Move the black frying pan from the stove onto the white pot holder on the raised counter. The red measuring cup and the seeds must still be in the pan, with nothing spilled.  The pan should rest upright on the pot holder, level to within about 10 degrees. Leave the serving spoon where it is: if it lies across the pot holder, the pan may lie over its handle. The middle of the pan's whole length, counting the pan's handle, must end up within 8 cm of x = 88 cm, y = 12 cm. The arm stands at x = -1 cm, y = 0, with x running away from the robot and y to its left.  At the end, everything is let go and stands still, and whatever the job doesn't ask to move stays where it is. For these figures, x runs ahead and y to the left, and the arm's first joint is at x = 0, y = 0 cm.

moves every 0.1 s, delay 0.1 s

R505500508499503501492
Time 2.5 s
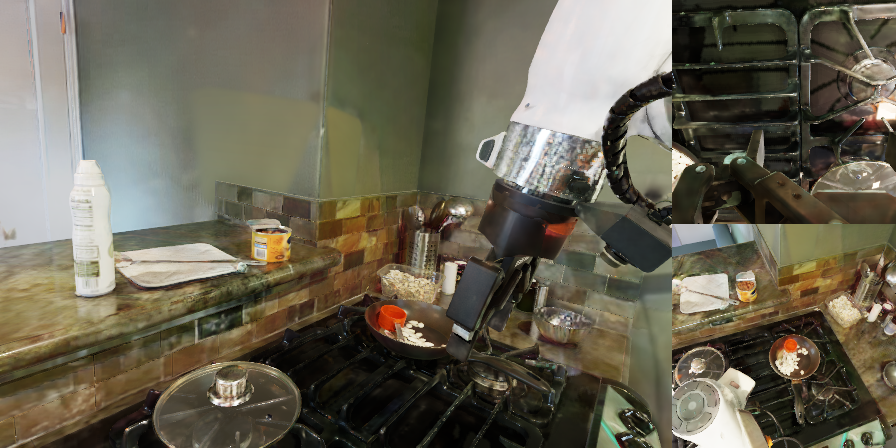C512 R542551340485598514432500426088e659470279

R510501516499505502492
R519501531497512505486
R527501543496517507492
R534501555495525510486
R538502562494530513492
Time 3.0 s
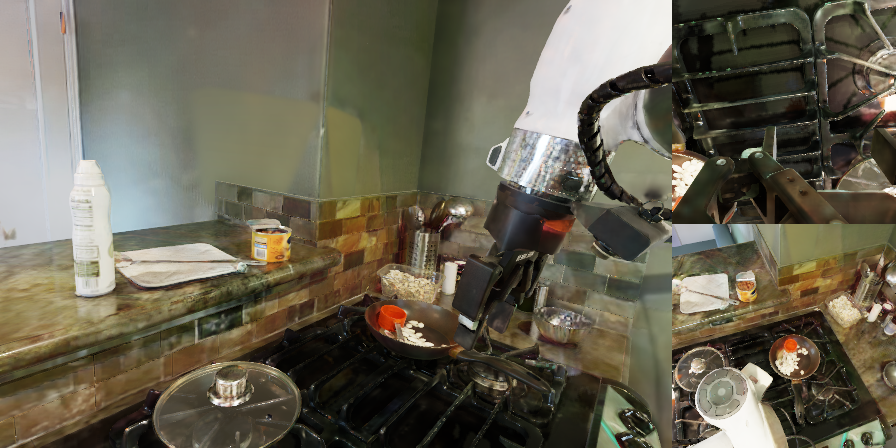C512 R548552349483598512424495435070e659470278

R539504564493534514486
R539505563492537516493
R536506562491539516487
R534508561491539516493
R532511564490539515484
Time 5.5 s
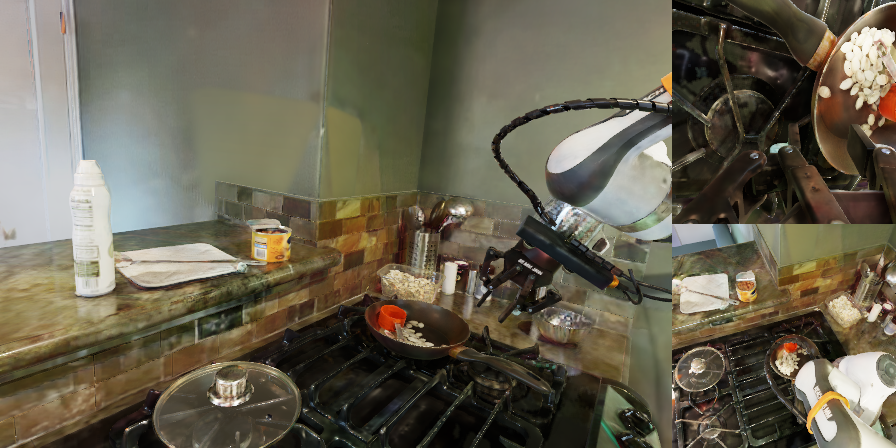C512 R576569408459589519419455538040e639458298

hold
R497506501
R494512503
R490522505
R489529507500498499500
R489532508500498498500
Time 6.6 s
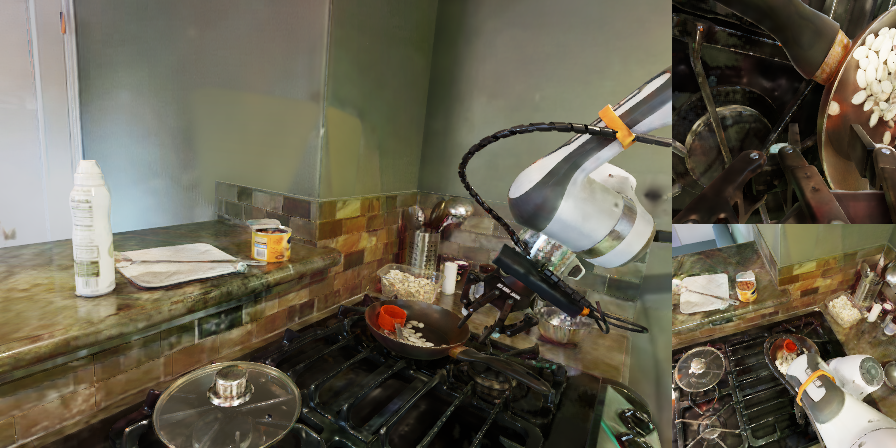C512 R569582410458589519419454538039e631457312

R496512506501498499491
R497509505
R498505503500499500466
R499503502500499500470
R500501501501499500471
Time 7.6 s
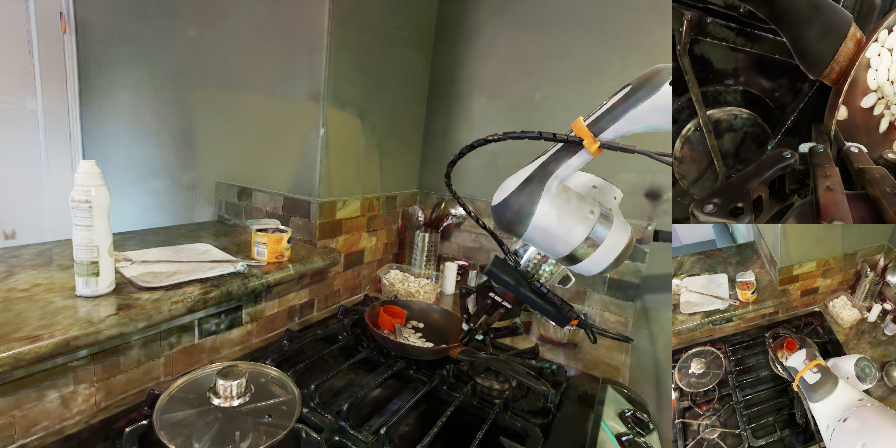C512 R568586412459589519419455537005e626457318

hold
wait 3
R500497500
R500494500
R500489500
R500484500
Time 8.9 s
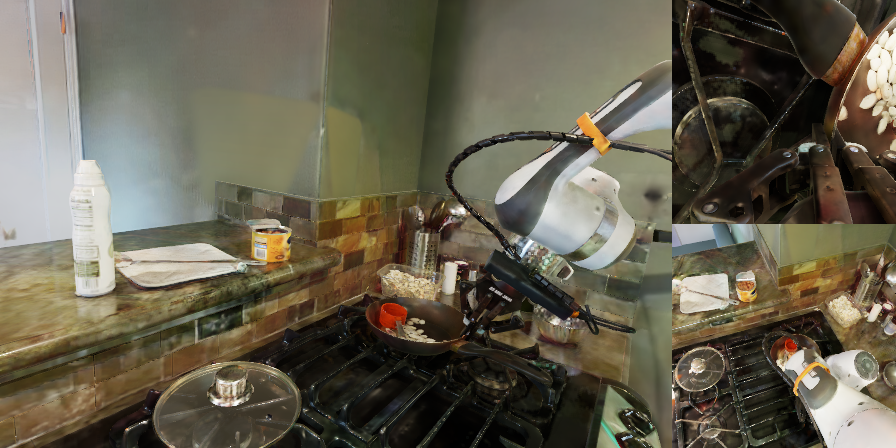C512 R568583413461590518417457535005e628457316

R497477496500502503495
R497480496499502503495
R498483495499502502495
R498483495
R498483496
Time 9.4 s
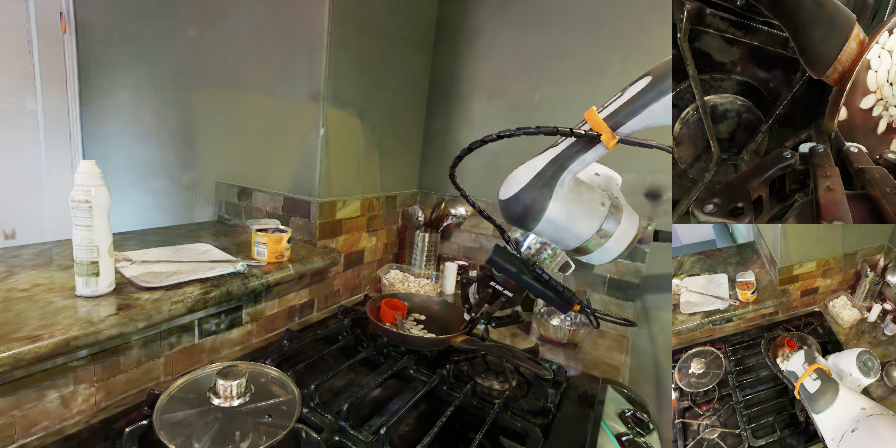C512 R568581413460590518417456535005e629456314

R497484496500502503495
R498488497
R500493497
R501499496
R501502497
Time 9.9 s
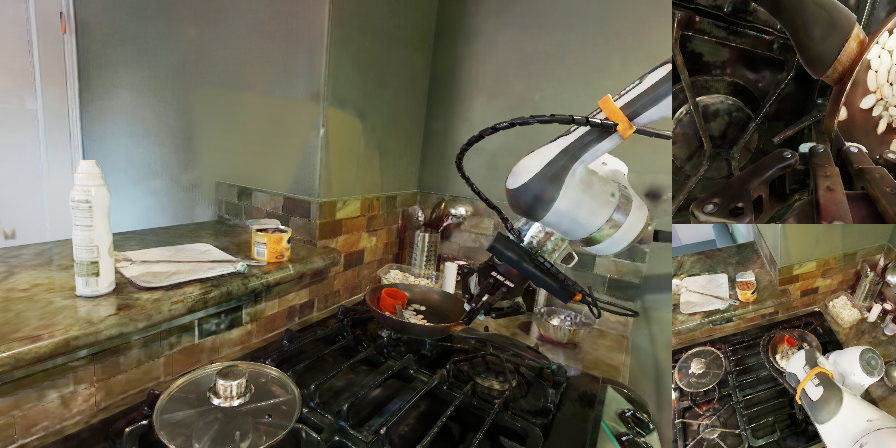C512 R567576413458589519419454536005e632456311

R500504499
R500503501
R500502502
R500501503
R500501503
R497493501
R495486498
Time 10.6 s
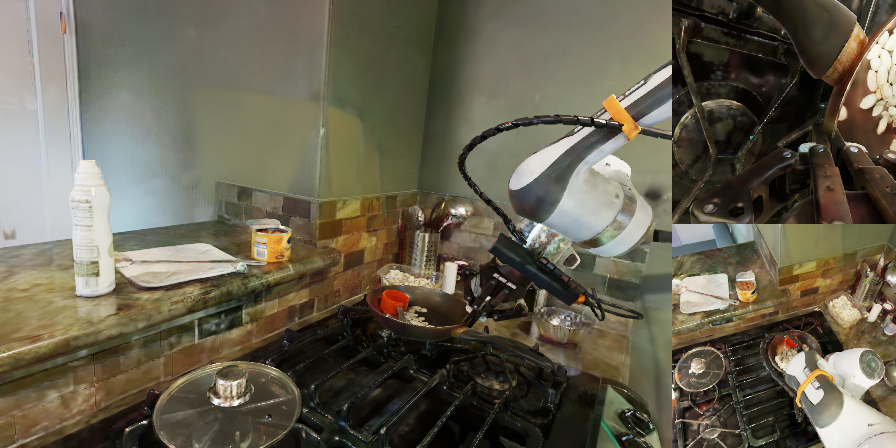C512 R568577411458589518419454536005e632457310

R489471493
R484458488500501501495
R474445480499502501495
R466437475499503502495
R457438471500503502495
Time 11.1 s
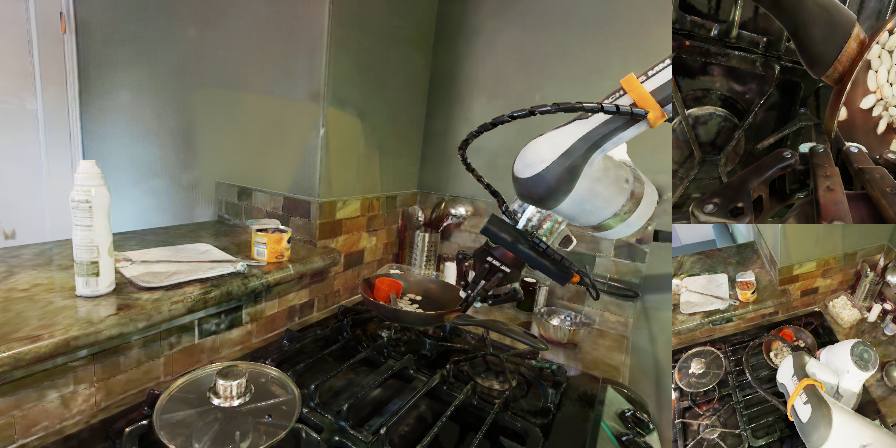C512 R562567408460590519419456537005e634457303

R451443469500503501495
R445453469499503500495
R441460472499504500495
R435468476498504500495
R430473480498504500495
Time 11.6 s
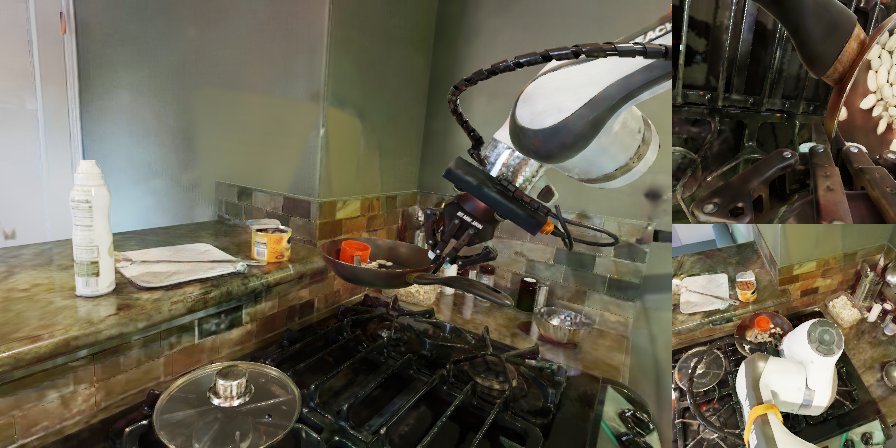C512 R542548395459589521421454540005e636459292

R425478486498504500495
R419483491498504500495
R414489499497504500495
R411493506497504500495
R409497517497504500495
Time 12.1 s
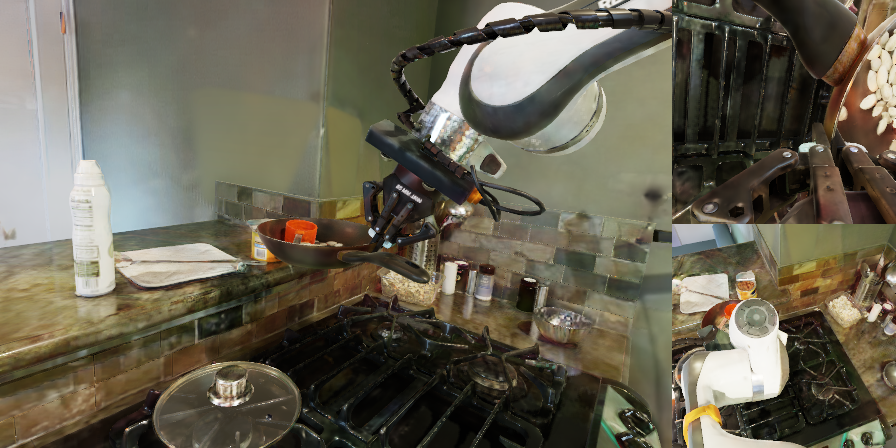C512 R516539386460589524423454544005e628457295

R408500524497504500495
R408502533496504501495
R409504539496504501495
R413505547496503501495
R416506552496503501495
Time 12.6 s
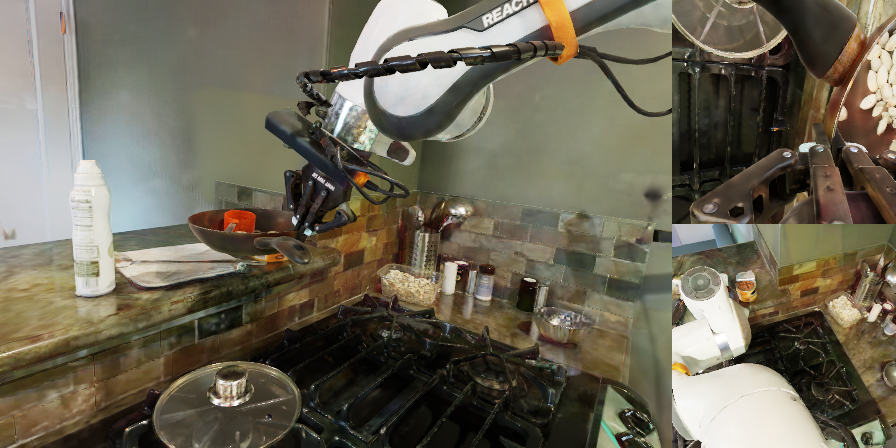C512 R487538392462589526425454547005e610458313

R419507557496502501495
R421508560496501501495
R426510558496501501495
R430512556497500501495
R438517548
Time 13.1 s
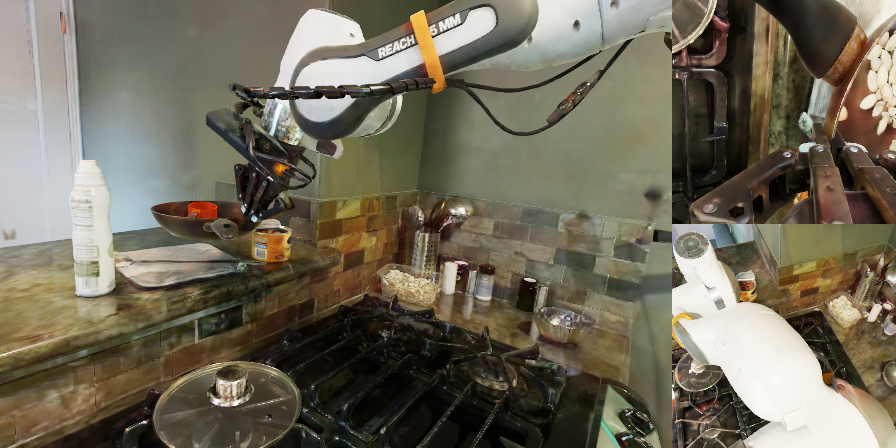C512 R465538410463589526426455550005e593468335

R443522542
R455529530
R464533522
R474531513
R481527508
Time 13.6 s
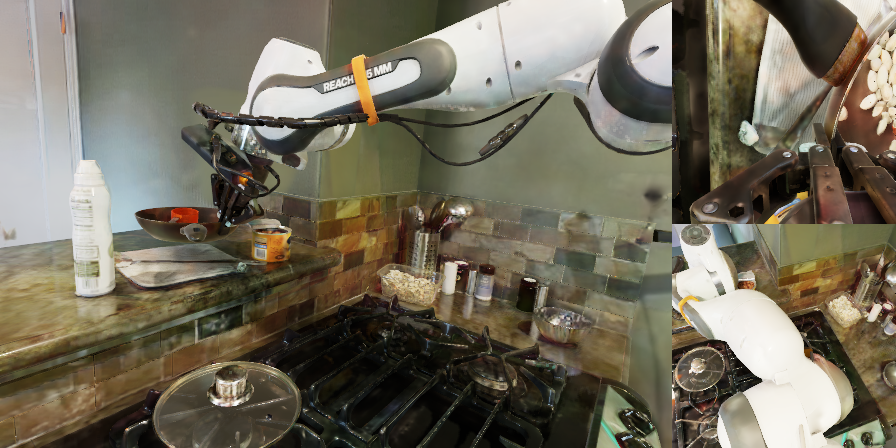C512 R451545422462589524427455551005e580482347

R485518505
R487511503
R488507503
R489506502
R490507502
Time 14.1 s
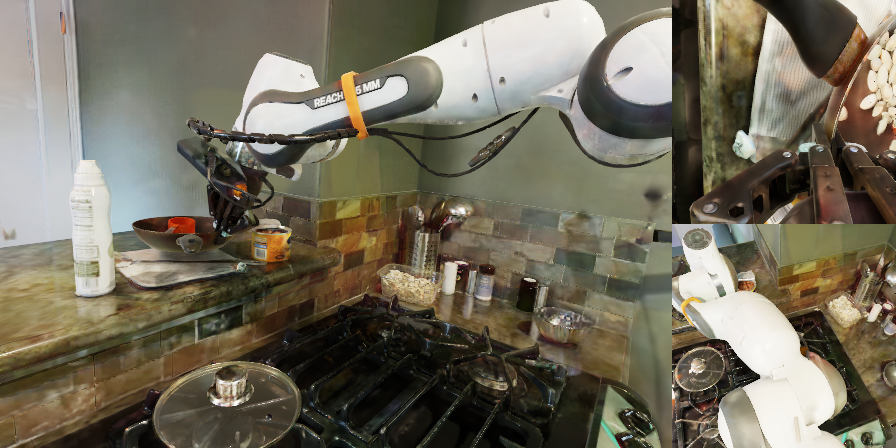C512 R450549423463590524427456552005e577485349

R490508502
R491508502
R493506502
R496503502
R498499502
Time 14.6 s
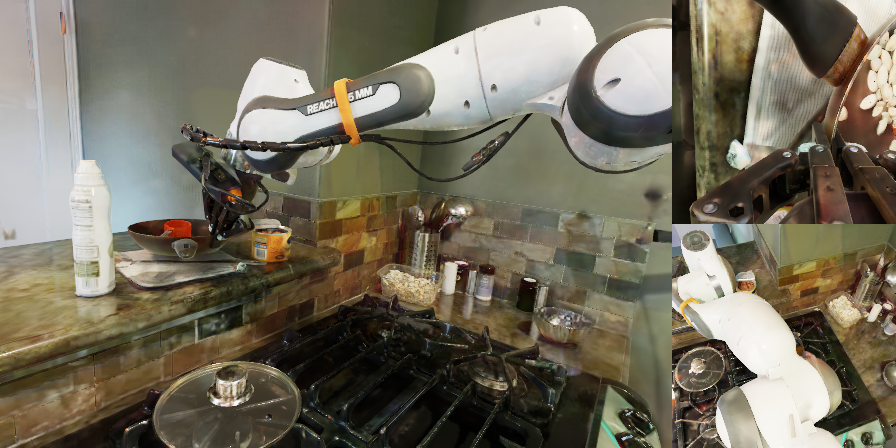C512 R447551423463590524426456551005e576487349

R500497501
R501497500
R501498499
R501500499
R502500498
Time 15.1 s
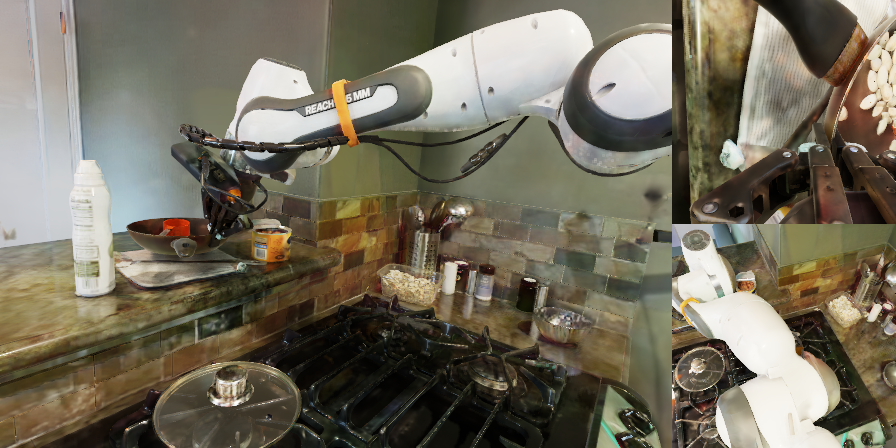C512 R447551424462589524426455551005e575488350

R502500498
R502503498
R501506498
R501507498
R501510499
R501512499
R501511499
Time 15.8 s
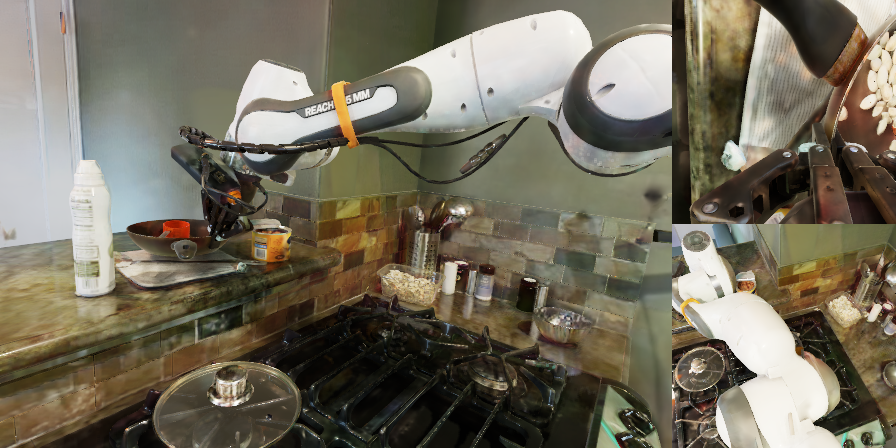C512 R447552424462590524426456551005e575488350

R501512499
R501512499
R501510499
R501511499
R501512498
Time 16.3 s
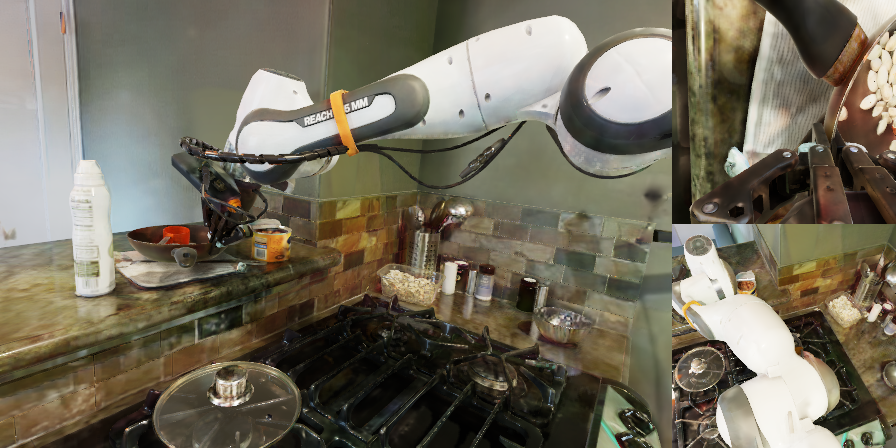C512 R447555424462590524426455550005e575488350

R502512498
R502515498
R503517497
R503518497
R504520497
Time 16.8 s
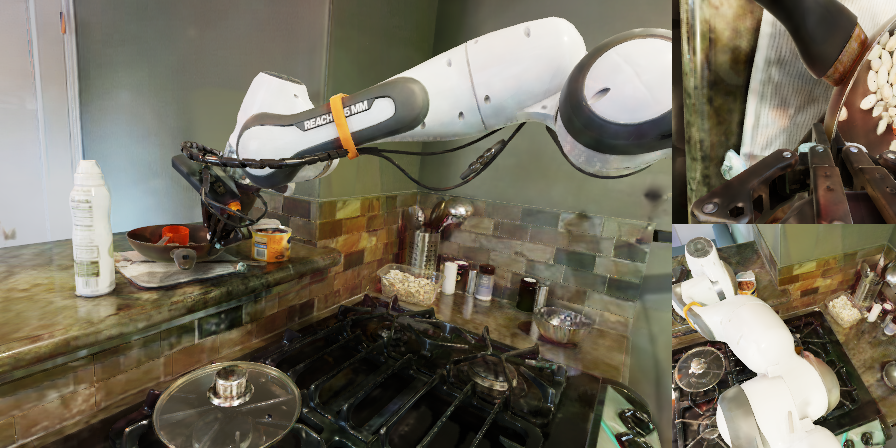C512 R446555425461589524427454550005e575488350

R504523497
R505524496
R505526496
R505529496498501497495
R500500500500500500495
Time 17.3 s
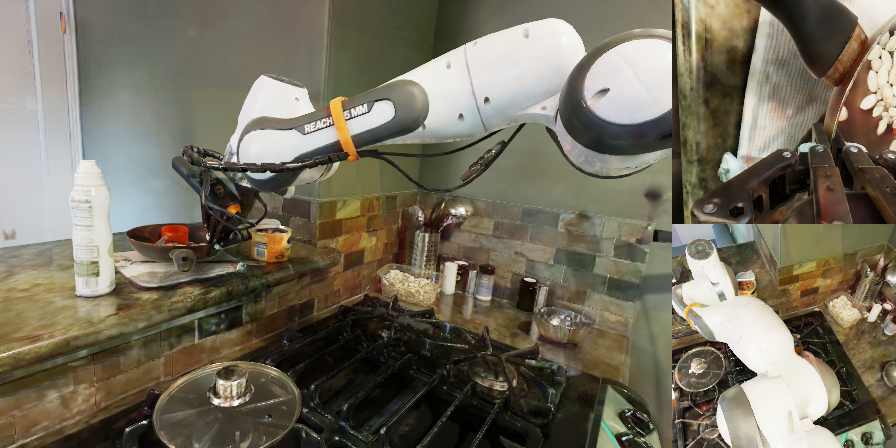C512 R446556425460588525427453550005e575488350

hold
hold
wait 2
R500500500500500500519
R501500499500500500519
R501500499500500500518
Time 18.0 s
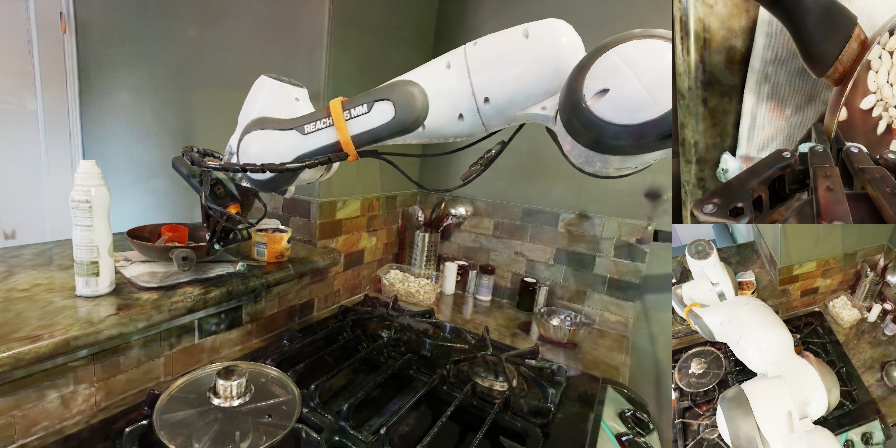C512 R445555425459588525427452549010e575488350

R504503498499500499509
R507502496
R509498494
R513488491
R518480488
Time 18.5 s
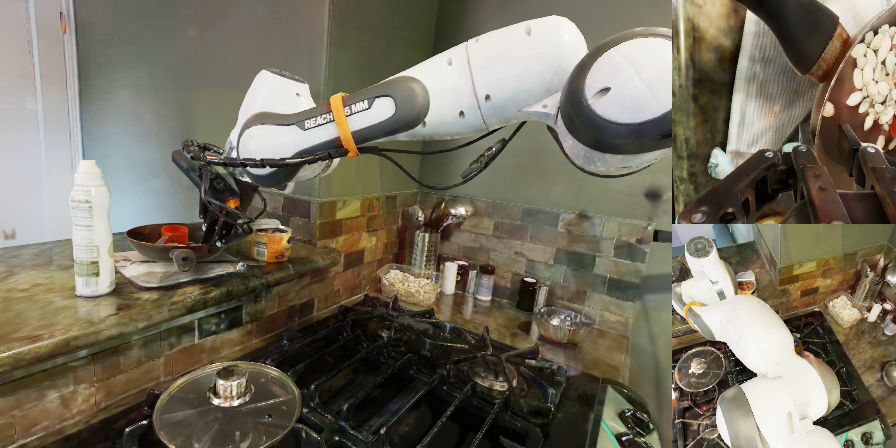C512 R445552426458587526428451549024e575488350

R524472484498500498536
R530466482498500497536
R533466481498500496533
R535470480497500496525
R531480481497500496516
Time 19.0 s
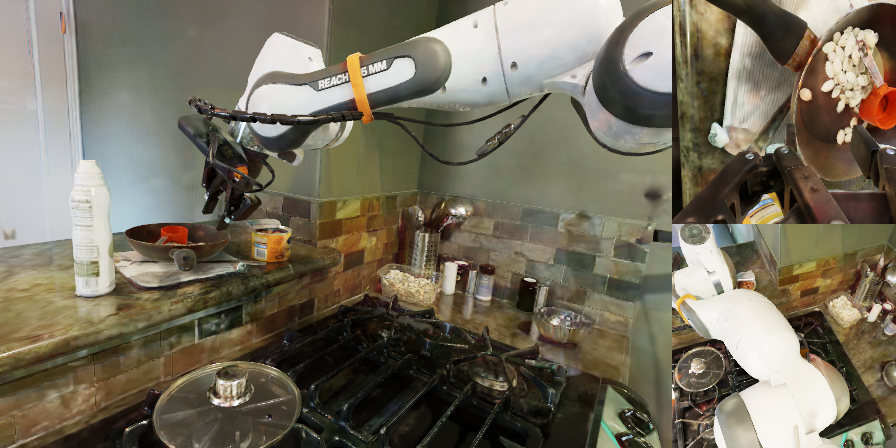C512 R448538423456586527429449548049e579481346

R528489483497500496507
R523499485497499496500
R518505487497499496500
R515510489497499496500
R513512490497499496500
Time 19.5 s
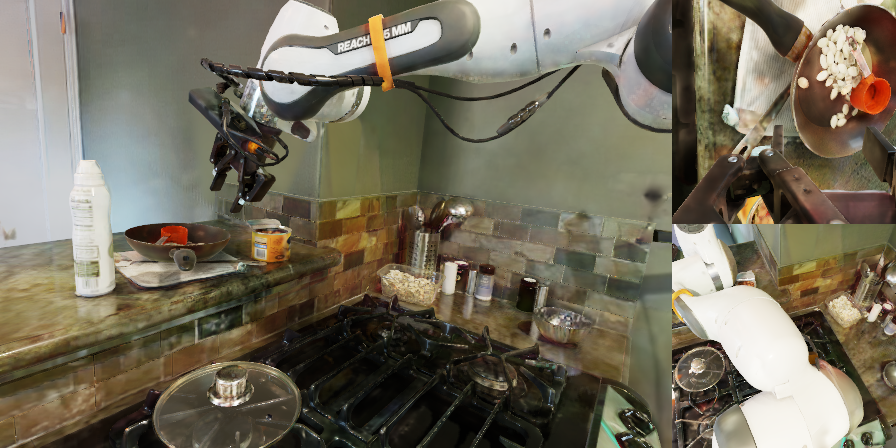C512 R453529421457586528429449548061e584476342

R512512491497500496500
R512511491497500496500
R511510492497500496500
R510508493497500497500
R507504495
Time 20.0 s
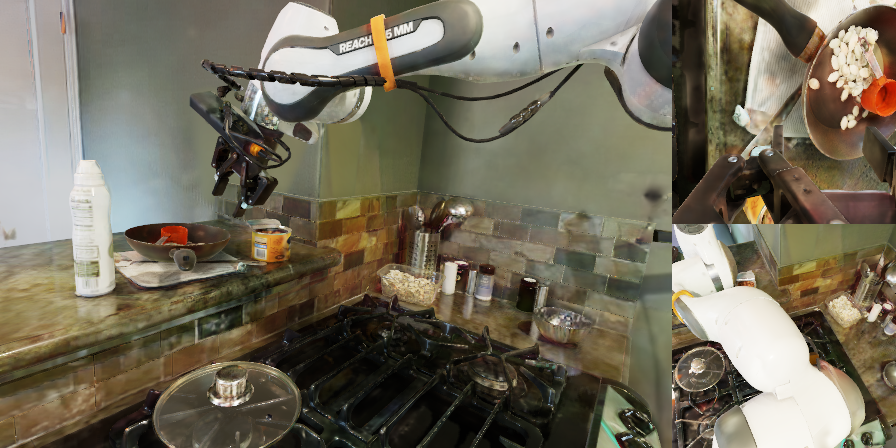C512 R455532419459587526428451549061e585475342

R504502497
R501500499
R500500499
hold
hold
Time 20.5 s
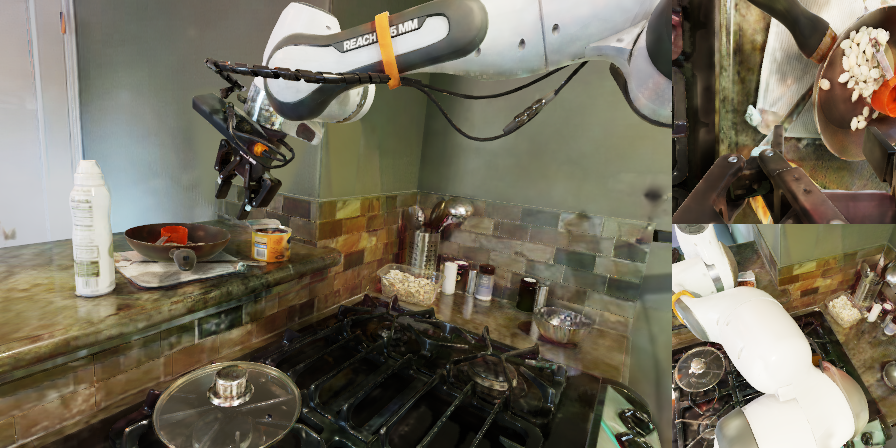C512 R457532418460588525427453550061e586474342

hold
hold
hold
hold
hold
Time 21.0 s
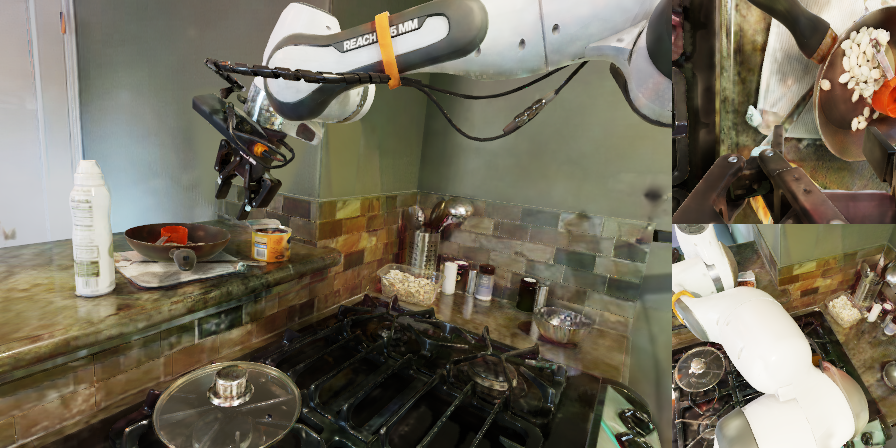C512 R457532418460588525427453550061e586474342

hold
hold
hold
hold
hold
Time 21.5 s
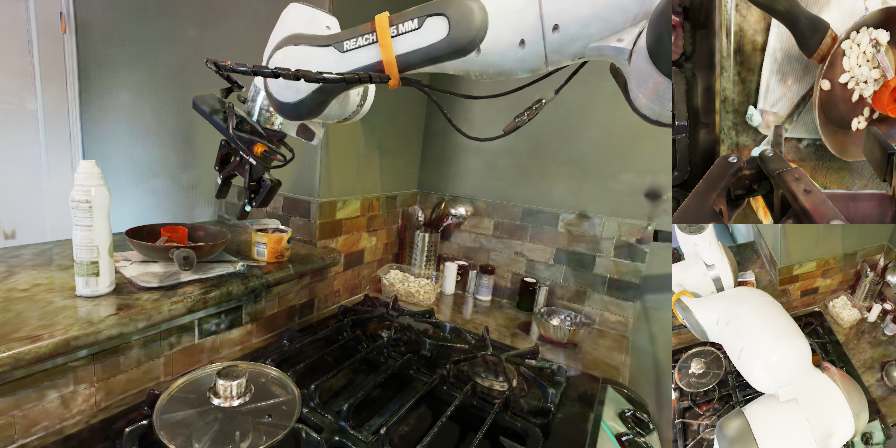C512 R457532418460588525427453550061e586474342

done
